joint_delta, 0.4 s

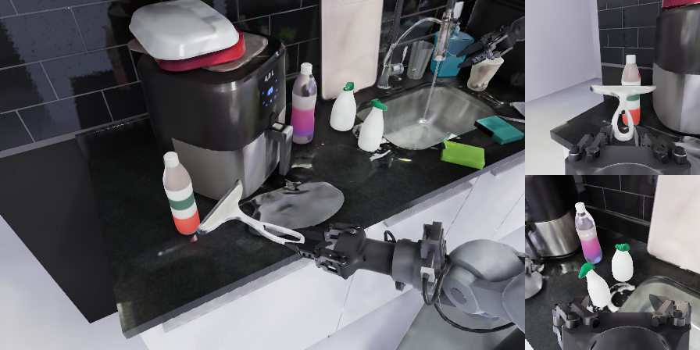R joints 84 32 -121 130 131 -8 30, 506 -139 445, 69 32 -65, 34 -93 -10, 88. L joints 83 10 -7 -111 -89 -31 -36, 510 515 344, 93 26 -26, 27 -96 -2, 32. Camera 293 816 842, 51 -53 -68, -73 -68 -2

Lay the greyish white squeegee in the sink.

R403725665432708576664501 L465305472364738645326468
